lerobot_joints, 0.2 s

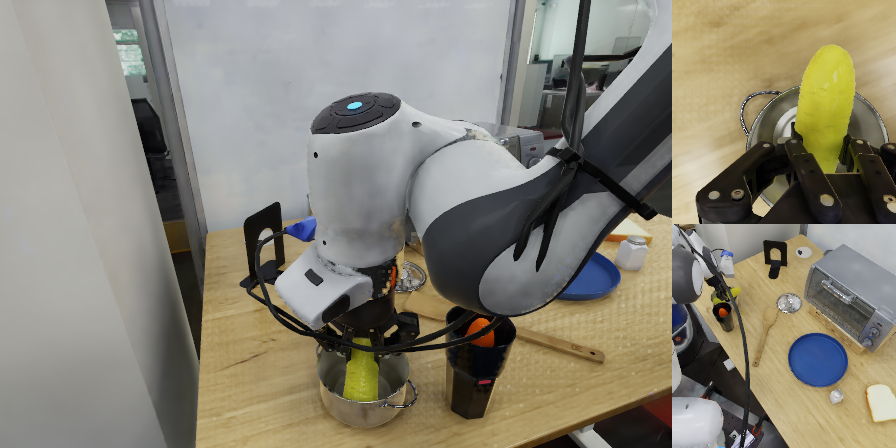R joints 27 26 4 -115 -25 140 -80, 546 276 49, 15 -19 -97, -78 -62 1, 33. Camera 304 548 417, 66 -63 -42, -70 -72 -3
{"j1.pos": 26.6, "j2.pos": 26.4, "j3.pos": 3.8, "j4.pos": -114.5, "j5.pos": -25.1, "j6.pos": 140.5, "j7.pos": -80.2, "grip.pos": 38}

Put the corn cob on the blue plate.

{"j1.pos": 26.2, "j2.pos": 25.4, "j3.pos": 4.4, "j4.pos": -114.8, "j5.pos": -24.6, "j6.pos": 139.6, "j7.pos": -80.8, "grip.pos": 0}
